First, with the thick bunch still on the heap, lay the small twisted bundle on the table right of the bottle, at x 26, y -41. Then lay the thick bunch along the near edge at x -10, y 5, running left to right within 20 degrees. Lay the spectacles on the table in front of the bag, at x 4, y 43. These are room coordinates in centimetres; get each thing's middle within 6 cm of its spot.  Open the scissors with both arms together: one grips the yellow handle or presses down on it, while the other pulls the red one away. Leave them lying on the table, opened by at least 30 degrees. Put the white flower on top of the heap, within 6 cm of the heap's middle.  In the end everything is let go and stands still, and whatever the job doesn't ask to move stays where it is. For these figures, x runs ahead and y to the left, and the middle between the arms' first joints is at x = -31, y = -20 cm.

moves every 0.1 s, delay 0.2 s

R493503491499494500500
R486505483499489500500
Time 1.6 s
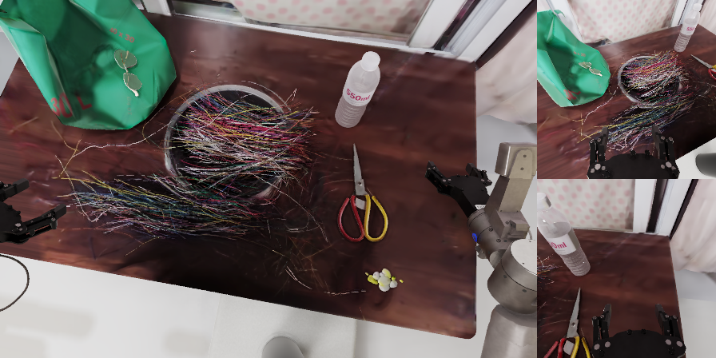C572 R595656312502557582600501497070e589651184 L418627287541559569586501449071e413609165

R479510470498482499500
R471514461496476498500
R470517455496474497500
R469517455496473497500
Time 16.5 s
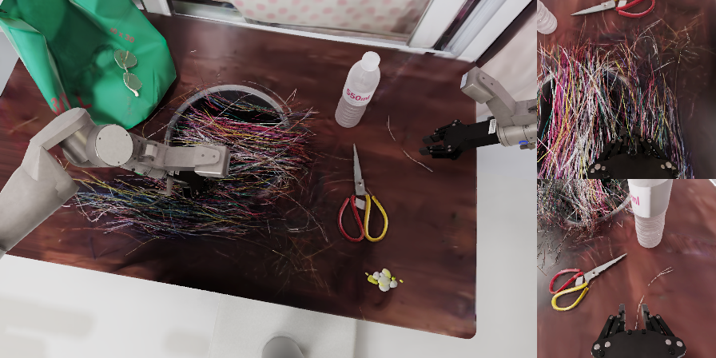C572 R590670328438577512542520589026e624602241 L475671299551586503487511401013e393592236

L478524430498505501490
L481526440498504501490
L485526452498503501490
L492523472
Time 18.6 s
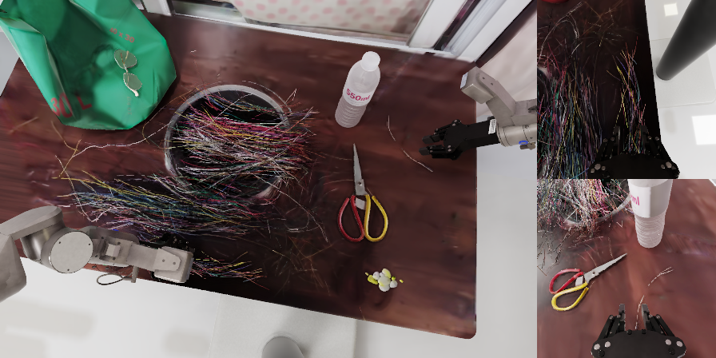C572 R590670328438577512542520589026e624602241 L463677269552586499486507401035e389570220

L481484545500472500506
L481490546500471499506
L480490546500472500500
L481490546500472499505
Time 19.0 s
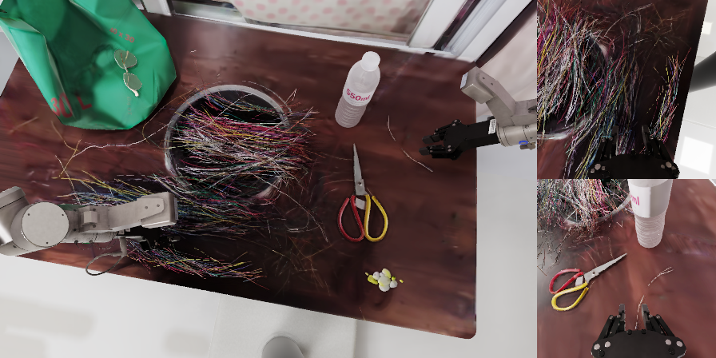C572 R590670328438577512542520589026e624602241 L456668287548586519526506404041e389566217

L482490547501472499500e498510508
L482490546501472499505e498513511
L482491544500472499500
L482491544500472499505
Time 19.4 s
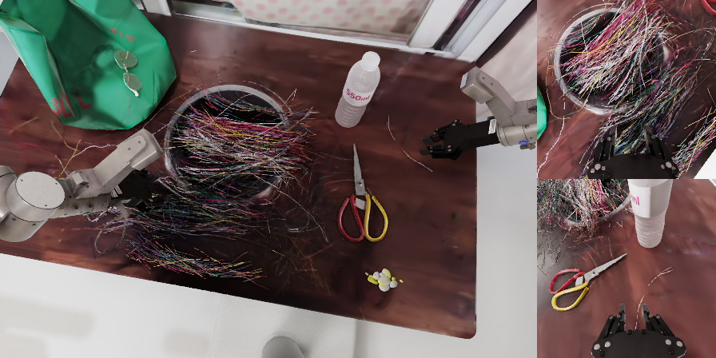C572 R590670328438577512542520589026e624602241 L449665307537585537564505423046e389571219

L483489546501473498500
L484489546501473498505
L483489547502472499500
L485488547502472498505
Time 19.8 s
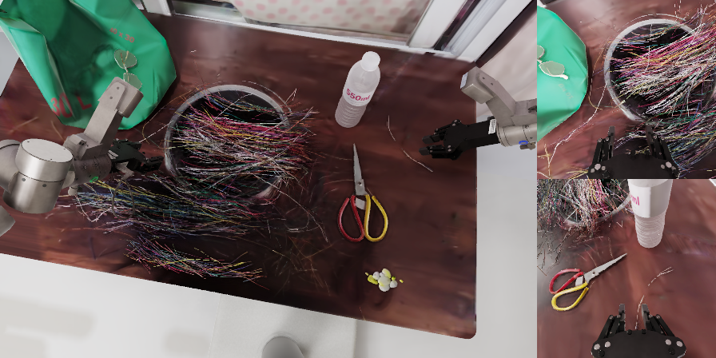C572 R590670328438577512542520589026e624602241 L441662325520585548590503457051e389582227

L485489546502472498500
L484489547502472498505
L485489548502472498500e528544541
L483493552502473498500e537540546
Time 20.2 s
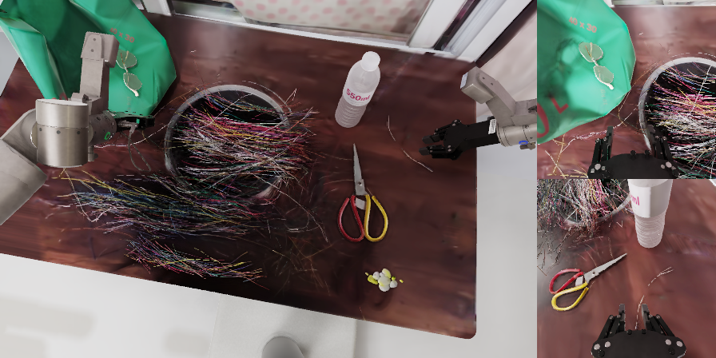C572 R590670328438577512542520589026e624602241 L434659343499584554600503499056e396598240

L484499555502474497500
L483503554501478498500
L484506551501482498500
L486509542500487499500
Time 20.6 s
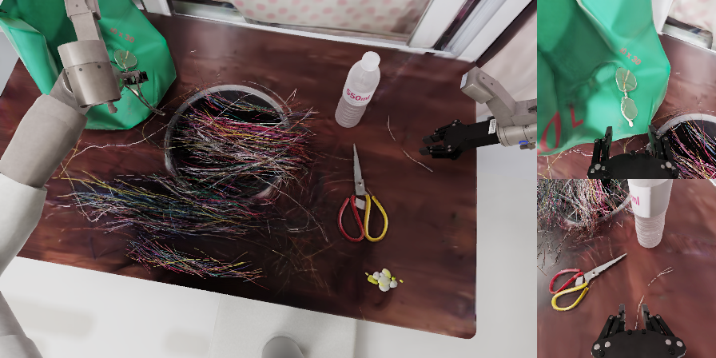C572 R590670328438577512542520589026e624602241 L426658365480583552594501535058e411609257

L490510534500491499500
L495505518500495500500
L498500505
L499498501
